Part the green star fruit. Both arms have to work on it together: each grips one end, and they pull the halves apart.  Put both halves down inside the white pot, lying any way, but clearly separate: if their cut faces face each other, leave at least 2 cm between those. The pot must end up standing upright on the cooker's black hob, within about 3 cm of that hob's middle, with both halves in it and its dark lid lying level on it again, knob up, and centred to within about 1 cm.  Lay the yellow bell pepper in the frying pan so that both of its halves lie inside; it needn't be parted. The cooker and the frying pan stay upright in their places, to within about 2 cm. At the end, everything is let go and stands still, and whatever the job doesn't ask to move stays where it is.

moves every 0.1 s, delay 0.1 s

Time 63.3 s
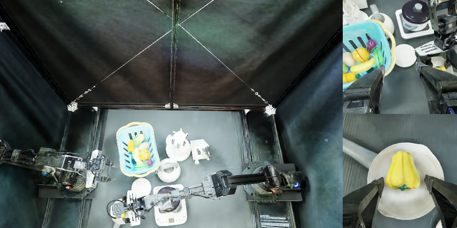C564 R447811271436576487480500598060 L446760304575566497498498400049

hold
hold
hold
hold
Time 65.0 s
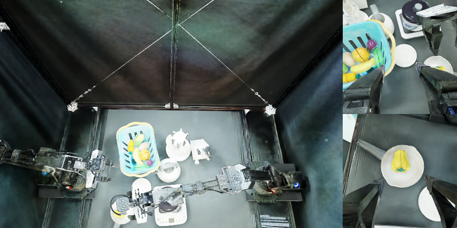C564 R457784274437577487480500598060 L446760304575566497498498400049

R530460505
R519478503
R511489502
R506495501
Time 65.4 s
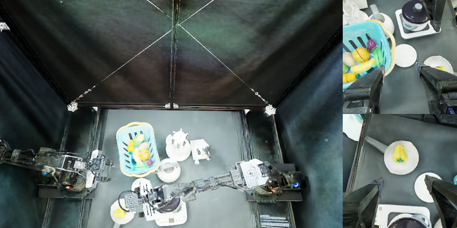C564 R466770276437576487480500598060 L446760304575566497498498400049

R505496501
R504496500
R504496500
R503496500
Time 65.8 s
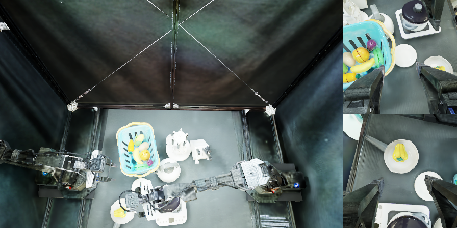C564 R467770276437576487480500598060 L446760304575566497498498400049

R502498500
hold
hold
hold
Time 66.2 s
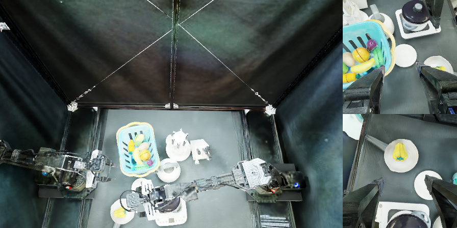C564 R468769276437576487480500598060 L446760304575566497498498400049

hold
hold
hold
hold
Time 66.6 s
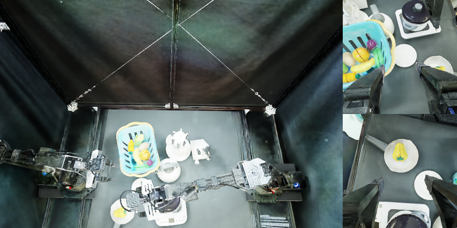C564 R468769276437576487480500598060 L446760304575566497498498400049

hold
hold
hold
hold
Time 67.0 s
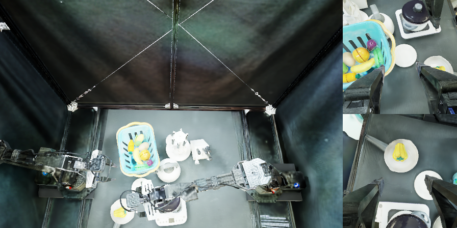C564 R468769276437576487480500598060 L446760304575566497498498400049

hold
hold
hold
hold
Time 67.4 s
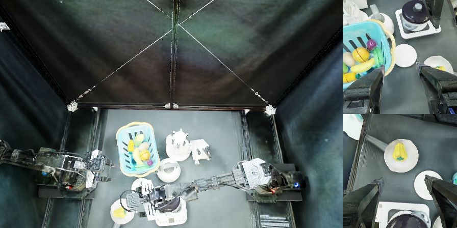C564 R468769276437576487480500598060 L446760304575566497498498400049

done
